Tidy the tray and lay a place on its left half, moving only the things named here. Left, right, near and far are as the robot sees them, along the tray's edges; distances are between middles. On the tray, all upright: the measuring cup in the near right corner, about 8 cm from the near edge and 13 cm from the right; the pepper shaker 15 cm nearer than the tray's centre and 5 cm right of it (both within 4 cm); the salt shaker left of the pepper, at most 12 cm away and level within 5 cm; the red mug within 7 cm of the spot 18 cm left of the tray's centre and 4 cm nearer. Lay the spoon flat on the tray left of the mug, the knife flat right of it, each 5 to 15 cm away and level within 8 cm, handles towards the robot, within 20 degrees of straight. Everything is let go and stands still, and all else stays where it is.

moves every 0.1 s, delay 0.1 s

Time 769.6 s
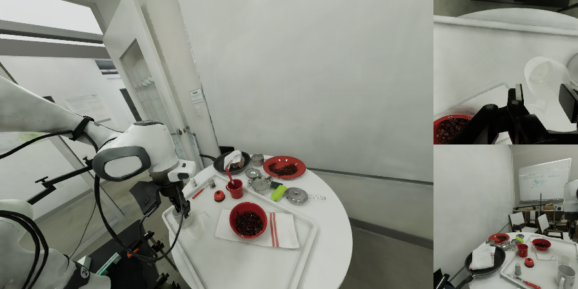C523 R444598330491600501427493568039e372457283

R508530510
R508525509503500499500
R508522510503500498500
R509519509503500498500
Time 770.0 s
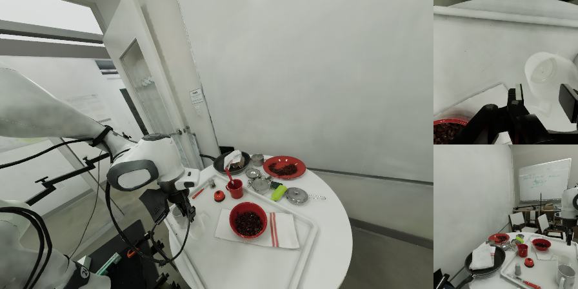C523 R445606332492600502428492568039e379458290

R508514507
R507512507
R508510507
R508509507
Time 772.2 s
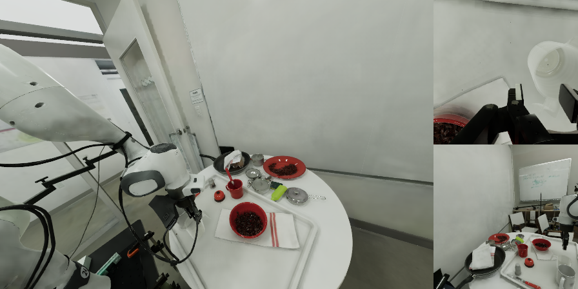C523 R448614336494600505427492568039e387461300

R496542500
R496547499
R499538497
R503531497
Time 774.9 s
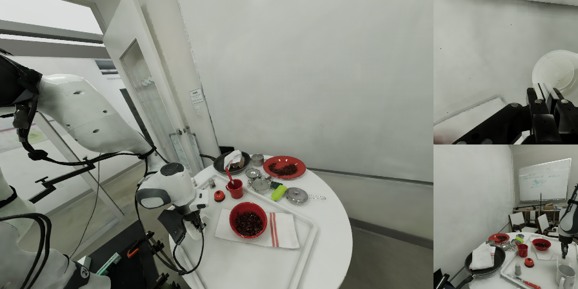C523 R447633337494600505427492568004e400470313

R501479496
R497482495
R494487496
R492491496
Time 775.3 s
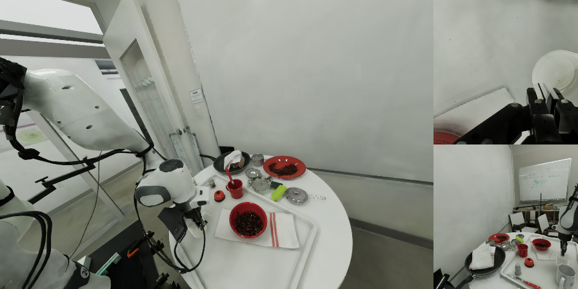C523 R449629336496600506426493567003e398468312

R491494497499501503496
R491496497499501503497
R492496498499501503496
R494496498
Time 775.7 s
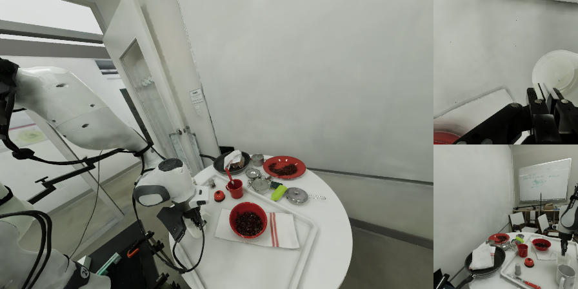C523 R448628336495600506427493567003e397467311

R496496499
R498497500
hold
hold
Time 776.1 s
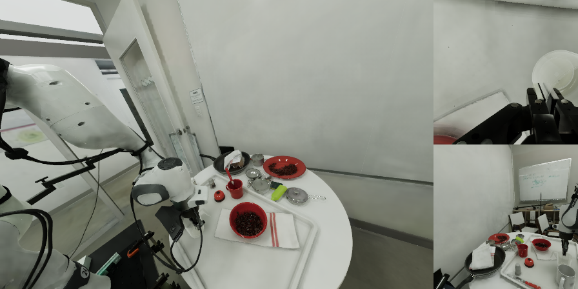C523 R447627336494600505427492568003e396467310

hold
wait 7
R509499488
R518495477
R525492467
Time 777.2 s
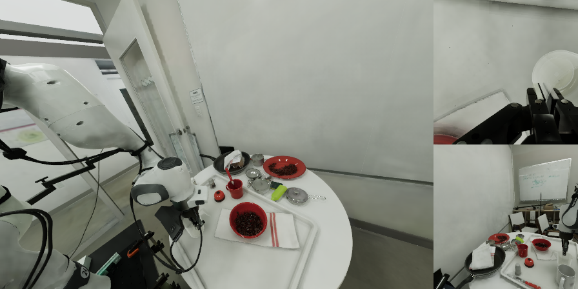C523 R447627334494600505427492568003e396466309

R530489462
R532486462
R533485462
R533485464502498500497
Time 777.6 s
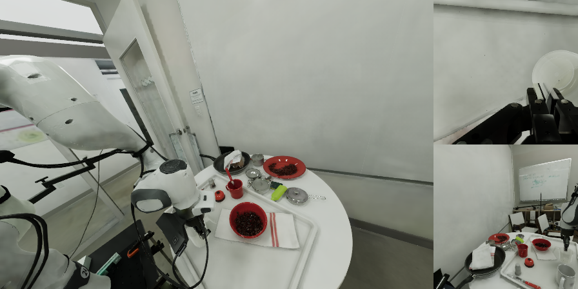C523 R455625324494600504429493570003e397466306

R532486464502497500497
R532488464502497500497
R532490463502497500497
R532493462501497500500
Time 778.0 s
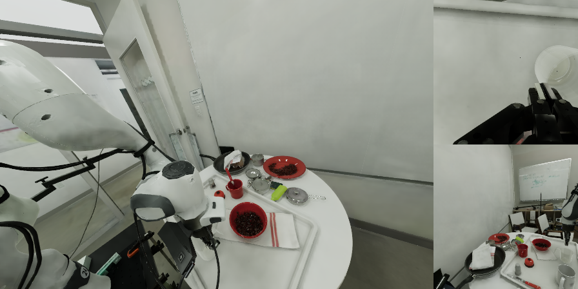C523 R464622312494600504429493570000e399465301

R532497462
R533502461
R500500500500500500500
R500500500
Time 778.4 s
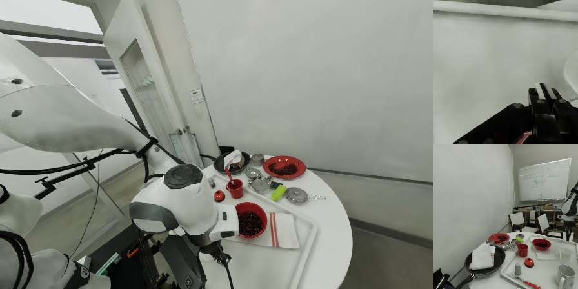C523 R471619302495600505429493570000e401466298

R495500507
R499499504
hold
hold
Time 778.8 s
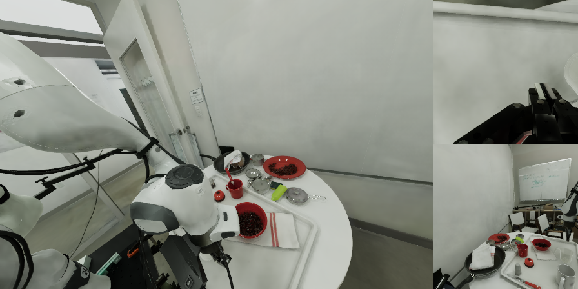C523 R470620303494600505429492570000e401466298

hold
R491498512499501498539
R482497523498502497539
R473496533497502495536
R469495539497502494527
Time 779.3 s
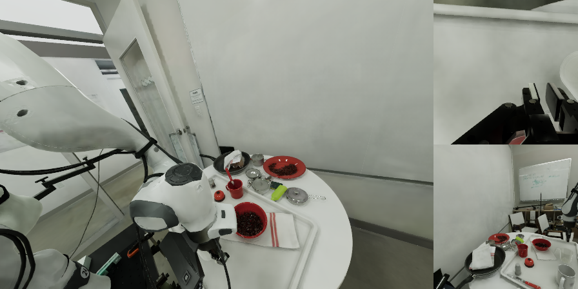C523 R468620305494600503430493571017e399465299

R467494539497502493518
R467493537497502493509
R478493524498502494500
R480494521499502494500
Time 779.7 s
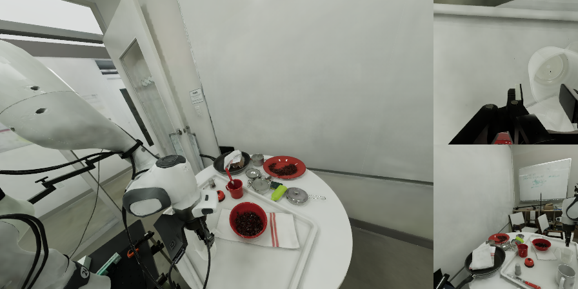C523 R457619318498600498430500572040e393463301

R484494519499502494500
R485495519499502494500
R489496515500502496500
R490496514501502496500
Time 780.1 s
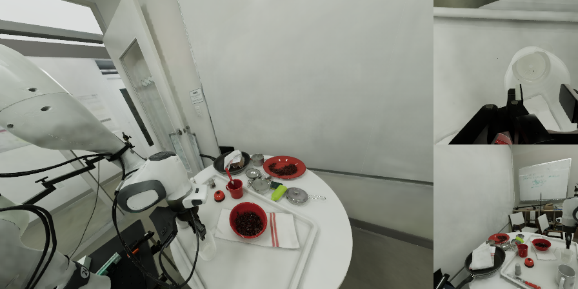C523 R453618323501600495431504573040e390462300

R493496512501502496500
R493496511501501496500
R494497511501501497500
R494497511501501497500
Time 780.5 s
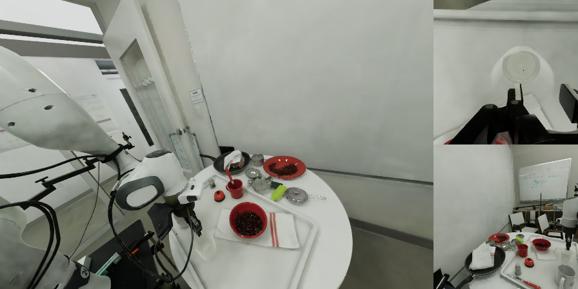C523 R450618326503600494432506573040e388461300

R495497510501501497500
R495497510501500497500
R495497510501500497500
R498497508
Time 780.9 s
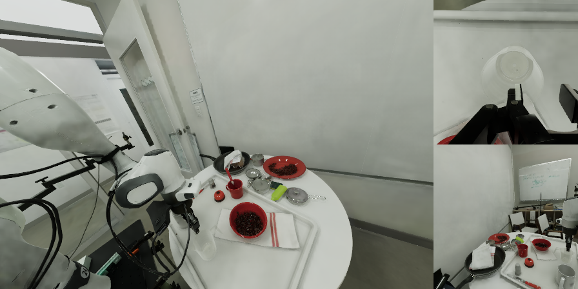C523 R447618329504600493433508574040e387461300

R499498506
R501498504
R502498502
R502498502
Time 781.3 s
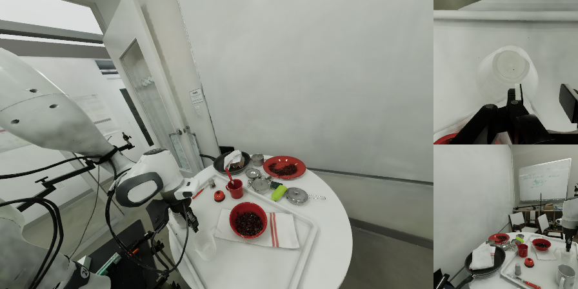C523 R447617329504600493433508574040e386461300

R502498503
R501498503
R500499502
hold
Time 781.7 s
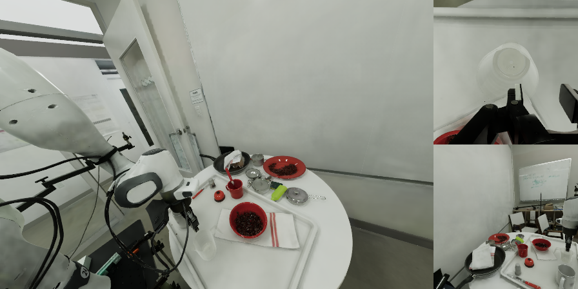C523 R447617330506600494433508574040e386460300

hold
hold
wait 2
R500515500
R500529500
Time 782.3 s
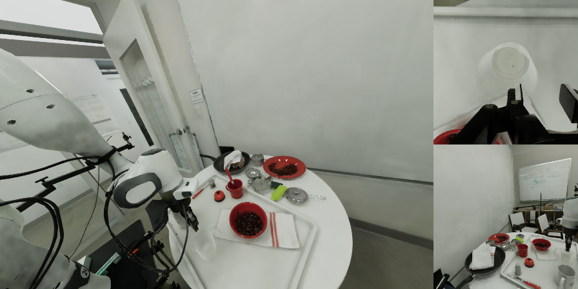C523 R447617330506600495433508574040e386461300

R500536499
R501540497
R504538495
R507535494
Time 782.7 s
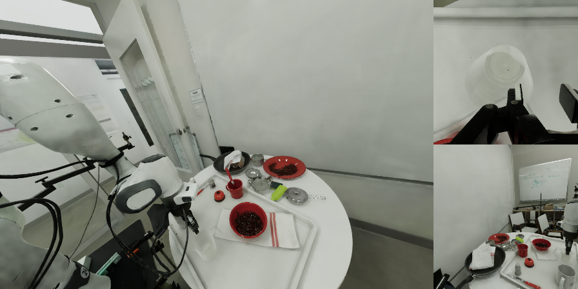C523 R445623331507600496434508575040e390463306

R509529496
R509524497
R508518499
R507513499
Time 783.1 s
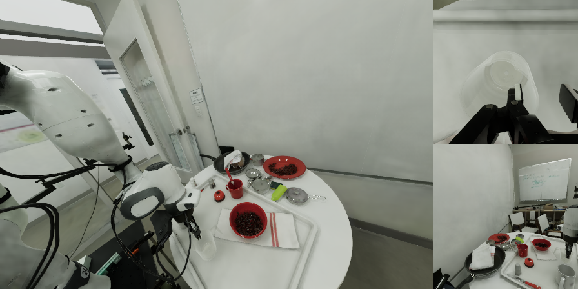C523 R446629330507600495434508575040e395467311

R506510500
R505509500
R505508500500499501460
R505508499500499501460
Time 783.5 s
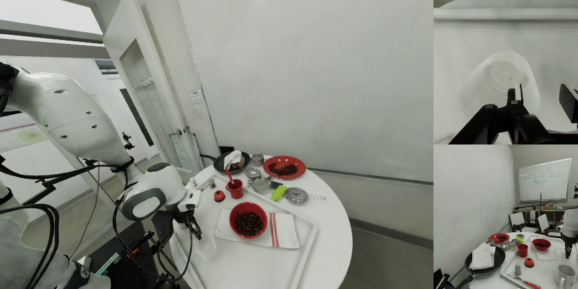C523 R446630330507600495434509575038e397468312

R505508499499499501464
R504506499499499501473
R502504500499499501483
R500502500500499500493
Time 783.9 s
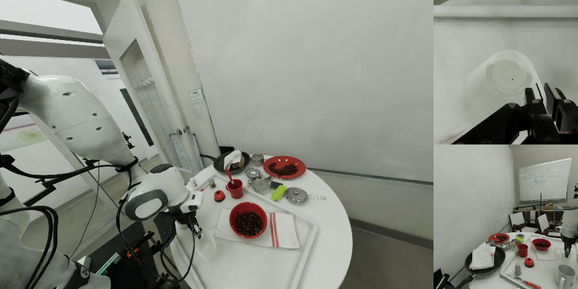C523 R447632329506600494433508574006e398469313

hold
R498500499
R498500499
R498500499
R498500499
R498500499
R498500499
R498494499
R498488499
R500480497
R502472494
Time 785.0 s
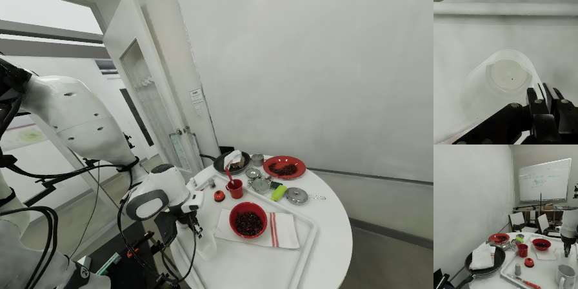C523 R448632329506600494433508574004e398469313

R500473495
R497477498
R494482500
R493486500
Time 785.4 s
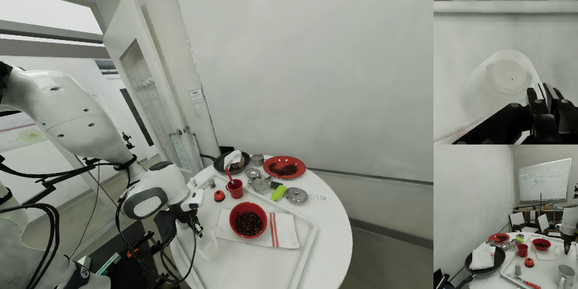C523 R450629328508600494434509574004e396467312

R493488500
R494489500
R495489501
R497491502
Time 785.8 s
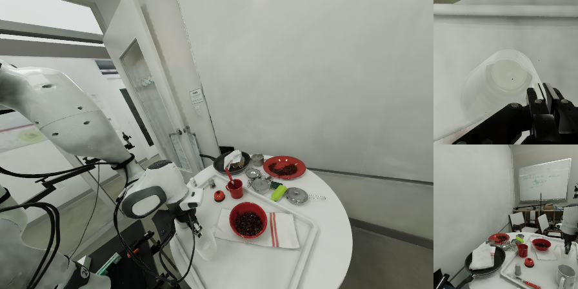C523 R449627328507600494433509573004e394466310

R498494501
R499498501
hold
R500503500
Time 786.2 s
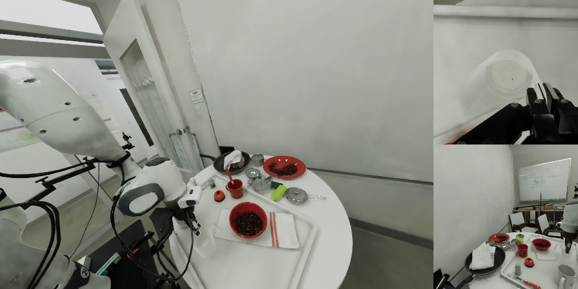C523 R448625328506600495432508573004e392464307

R501503500
R502503500
R502503500
R502503500
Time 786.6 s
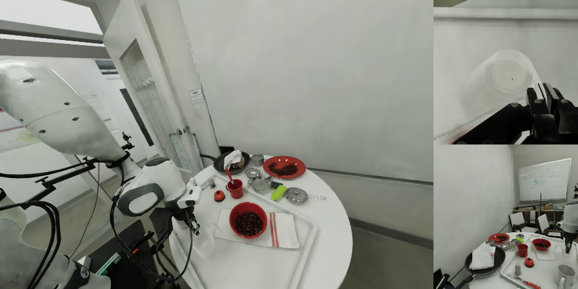C523 R448625328506600495433508574004e392464307

R502503500
R502503500
R502503501
R503502501
R503501502
R503500502
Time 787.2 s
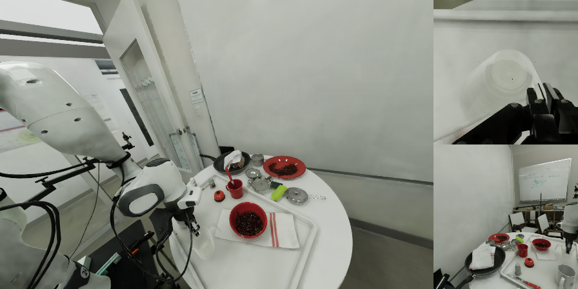C523 R448625328506600494433508574004e392464308

R502500502
hold
hold
hold
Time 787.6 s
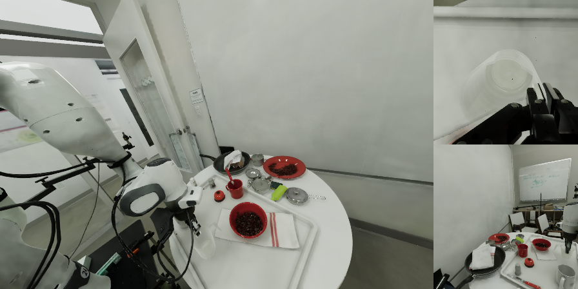C523 R448625328506600494433508574004e393465308

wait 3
R509496489
R517493477
R526490466
R531487458
R533487455
R531487455
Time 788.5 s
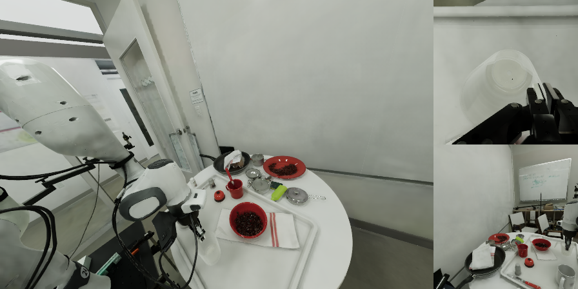C523 R456624319508600494435509575004e395465305

R529491456500498502496
R527495457500498503496
R518497470500498503496
R515505474500498504496
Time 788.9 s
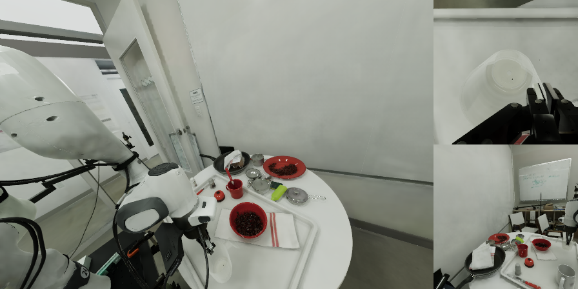C523 R465622308509599494435510575004e398465301

R512511479500498504496
R511514480500498504496
R509512484500498503496
R507513487501498503496
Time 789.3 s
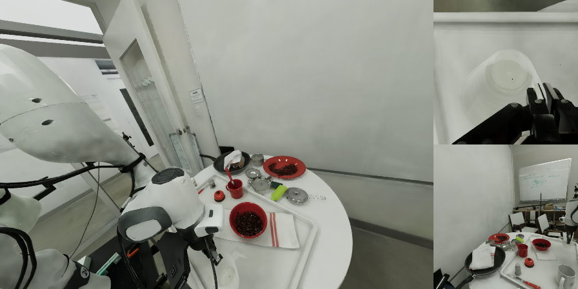C523 R468624302508600494435510575004e402467300

R506513491
R505513492
R506512492
R505511494
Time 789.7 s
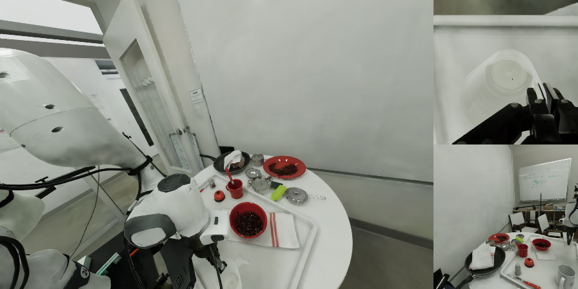C523 R470628300506600494434508575004e406469300

R504511495
R503511497
R502510497
R502507497
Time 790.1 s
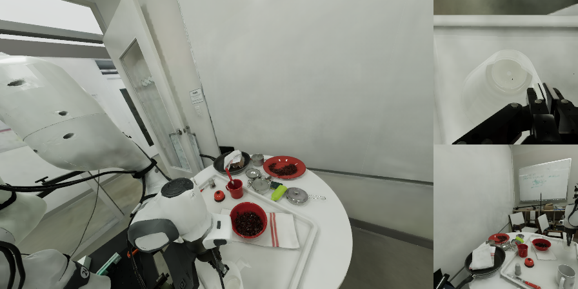C523 R470631300505600494434508575004e409471301

R503504496
R503501496
R503500496
R502501496
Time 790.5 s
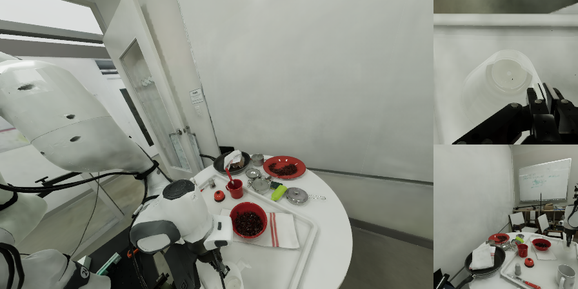C523 R470632300506600494434508575004e410472301

R501500496
R501500496
R501500497
hold
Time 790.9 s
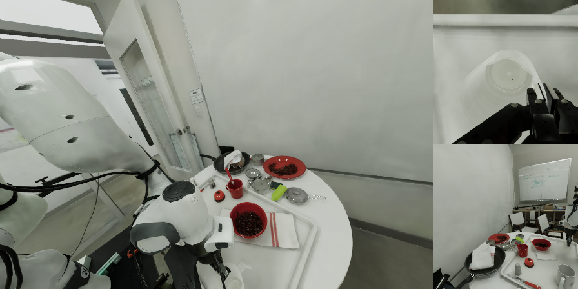C523 R471632299505600495434508574004e411472300

hold
hold
hold
hold
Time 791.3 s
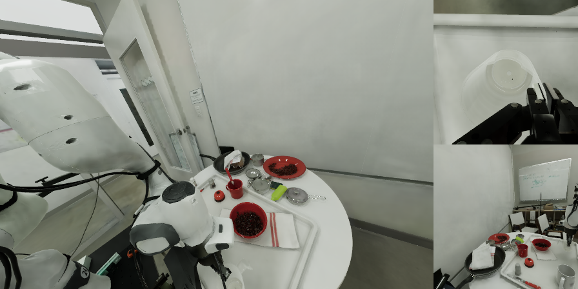C523 R471632299505600495433507574004e411472300

R499500501500500500528
R499500501499500500528
R499500500499500500526
R500500500499500500517
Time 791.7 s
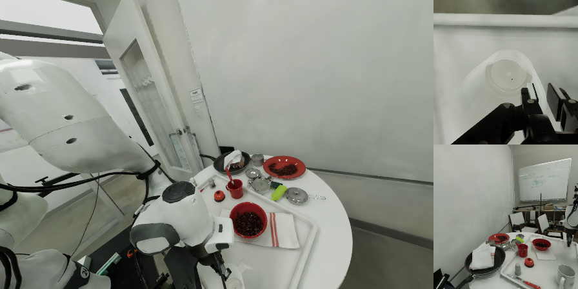C523 R471632299505600495433507574019e411472300

R500500500500500500507
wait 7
R500494500
R500488500
R499478502
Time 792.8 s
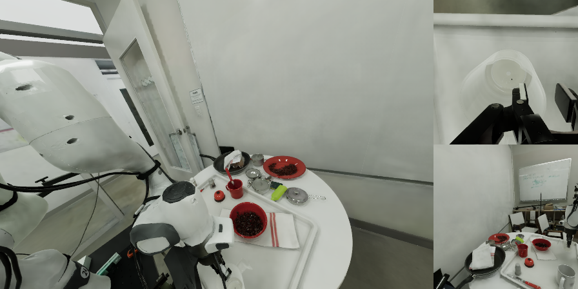C523 R471632299505600495433508574031e410472300

R498470505
R494464517
R490461526
R486465537
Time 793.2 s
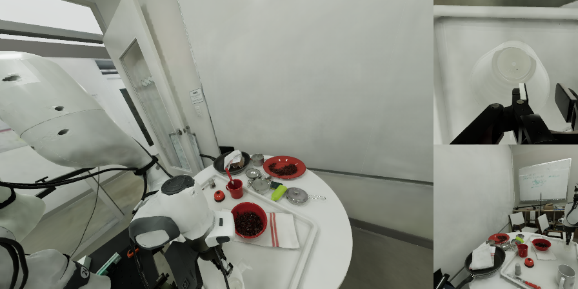C523 R473627300507600494433509573031e407470301

R483470543501501503500
R482477545501502503500
R482482544501502503500
R484486543500502503540
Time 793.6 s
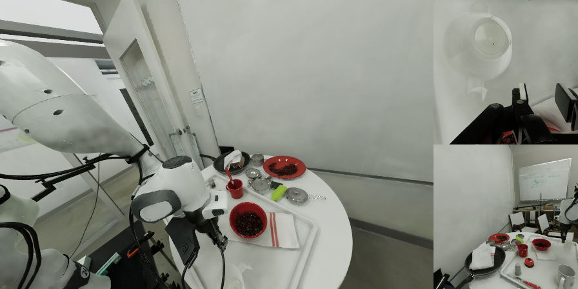C523 R472620314507600496432508573031e399466302

R486489543500501503540
R488491545500501503537
R489492546500501503527
R489494547499502503519
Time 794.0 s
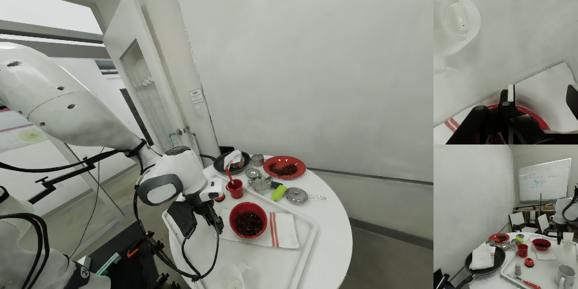C523 R469618327506600497432506573057e396465305

R490496547499502503510
R490498546499502503500
R491500546499501503500
R492502545499502503500
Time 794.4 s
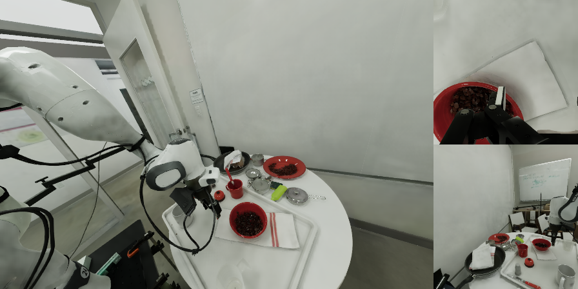C523 R466616342506600498432505573072e395466308

R492503546499502503500
R492504547499502503500
R491504548499502503500
R491504548499503503500
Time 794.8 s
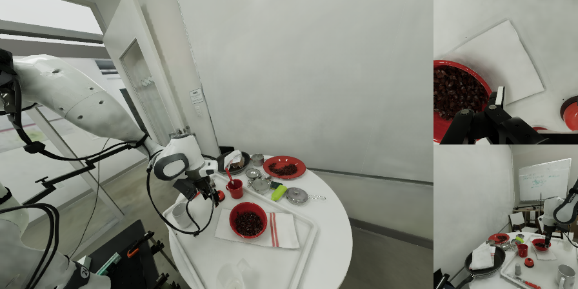C523 R465616356506600499431504573072e395467313

R491504548499503503500
R491505548499503504500
R492505548499503504500
R492505547498503504500
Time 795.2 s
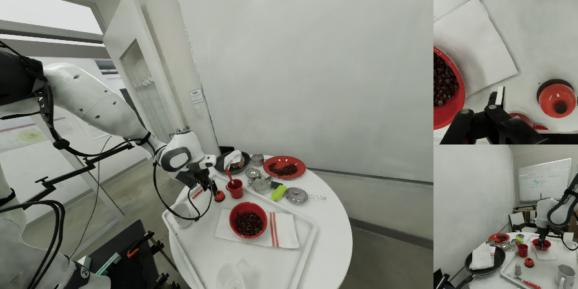C523 R463616370505600500431503573072e395470319

R492505547498503503500
R492505548498503503500
R492505548499502503500
R492504548499502503500
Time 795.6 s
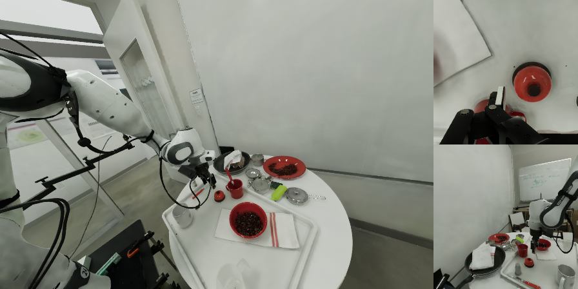C523 R461617385504600500431503573072e396474325

R492504548499503503500
R493504548499503503500
R493504546498503504500
R494504534498503503500
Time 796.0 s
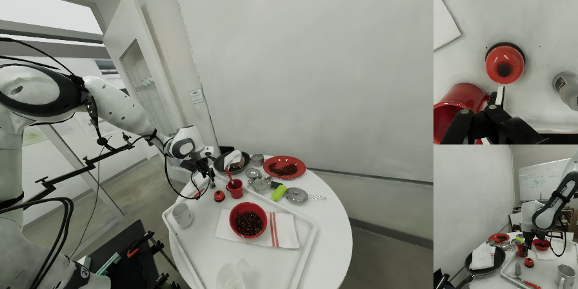C523 R459617399504600501431502573072e396478330

R495504529498503503500
R496504525498503503500
R495503523498503503500
R495502520498503503500
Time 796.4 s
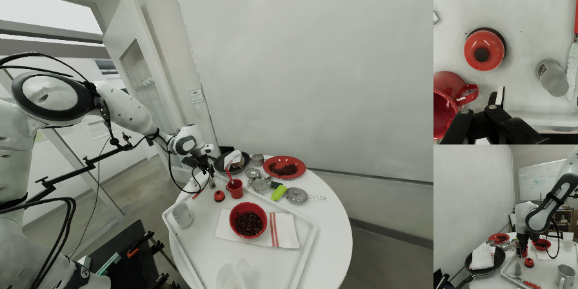C523 R458618408503600501431501573072e397482335

R495502515498503503500
R495502512498502503500
R495502510498502503500
R495502510498503503500
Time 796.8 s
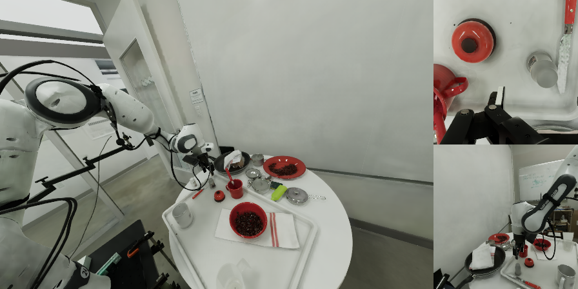C523 R458618413503600501431501573072e397484337

R495501510498503503500
R494501510498503503500
R494501508498503503500
R494501505498503503500
